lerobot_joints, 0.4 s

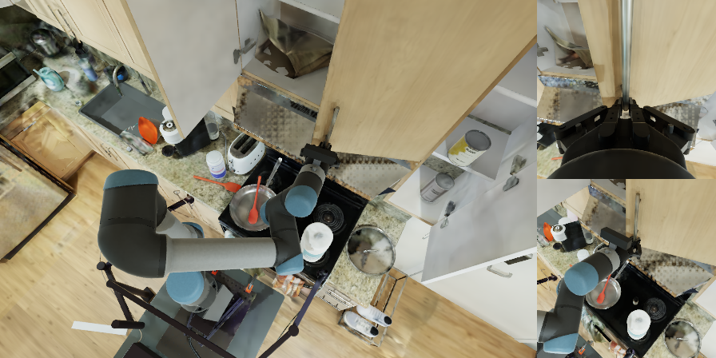R joints -233 -94 118 -166 -37 -32, 570 -203 1015, 92 10 -38, 11 -99 0, 12. Camera 11 -308 1825, 40 23 -89, 49 -87 0
{"j1.pos": -232.6, "j2.pos": -94.0, "j3.pos": 118.0, "j4.pos": -165.6, "j5.pos": -37.4, "j6.pos": -32.3, "grip.pos": 14}

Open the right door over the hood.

{"j1.pos": -235.6, "j2.pos": -95.7, "j3.pos": 119.0, "j4.pos": -161.3, "j5.pos": -33.8, "j6.pos": -36.8, "grip.pos": 28}
